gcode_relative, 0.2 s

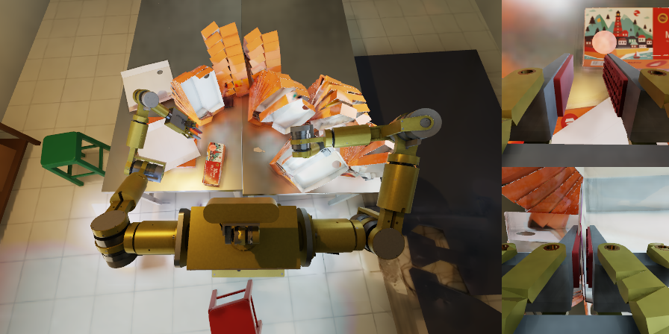R 417 -385 296, 44 -56 -70, -26 67 -70, 4. L 538 262 148, -7 -50 -86, -99 13 0, 26. Camera -14 -15 1218, 32 -1 -95, -1 -100 0

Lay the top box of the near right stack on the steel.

T1 G91 G1 X-0.2 Y0.3 Z-0.8 A-0.2 B0.0 C0.1 S0.0
T2 G91 G1 X0.0 Y0.0 Z0.0 A0.0 B0.0 C0.0 S27.6
